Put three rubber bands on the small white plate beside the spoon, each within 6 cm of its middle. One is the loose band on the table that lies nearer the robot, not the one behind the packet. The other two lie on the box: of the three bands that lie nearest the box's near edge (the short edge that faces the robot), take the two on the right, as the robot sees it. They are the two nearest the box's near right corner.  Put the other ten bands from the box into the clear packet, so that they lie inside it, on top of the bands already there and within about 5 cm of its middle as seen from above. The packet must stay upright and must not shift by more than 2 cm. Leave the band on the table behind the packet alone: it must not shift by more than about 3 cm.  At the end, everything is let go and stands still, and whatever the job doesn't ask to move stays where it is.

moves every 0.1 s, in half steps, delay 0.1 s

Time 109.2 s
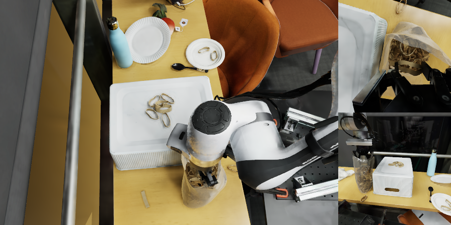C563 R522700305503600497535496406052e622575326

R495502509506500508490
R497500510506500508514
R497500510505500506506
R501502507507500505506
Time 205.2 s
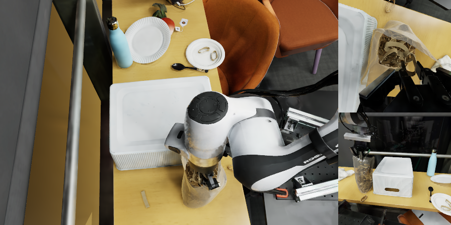C563 R522693298506599488535486407030e624574323

R509502498
R506496501
R504492502
R502492503
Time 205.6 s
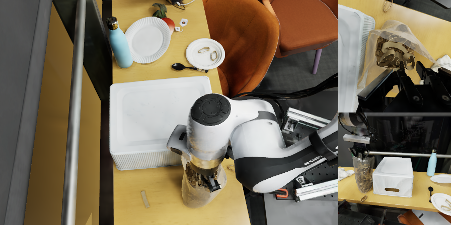C563 R523695297505599487535486407033e624574323

R502494503
hold
hold
hold
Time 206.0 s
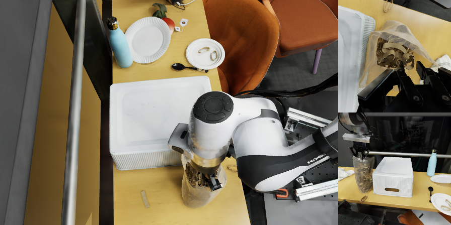C563 R523693298504599487535486407033e625573323

R503486508
R505468513
R496444524503504500500
R489424529507510499500
R468418520513522500500
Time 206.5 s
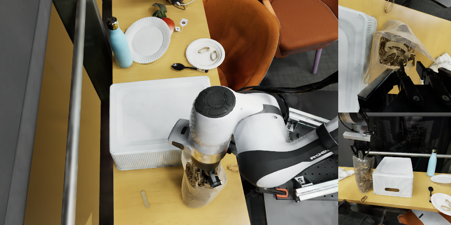C563 R523690300503599487534486407033e627572324

R446418509518532501500
R428424503523536500500
R419432497526538497500
R435458498522528496500
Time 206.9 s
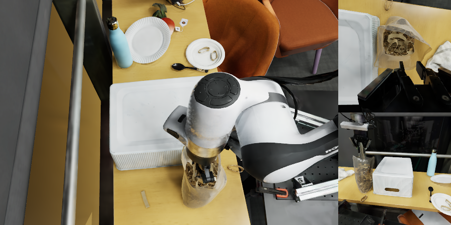C563 R517677300499600492520492402033e629571324

R451486503516518495500
R466506509512510496500
R475514514511506494500
R480512513509504495500
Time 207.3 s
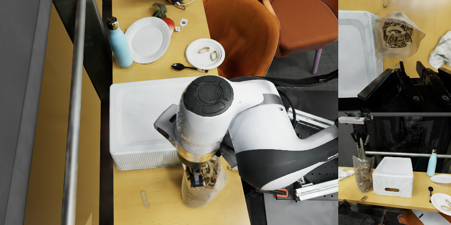C563 R512672299498600495511496401033e627573322

R483508511509502495500
R484502505508500497500
R486498501
R489494499
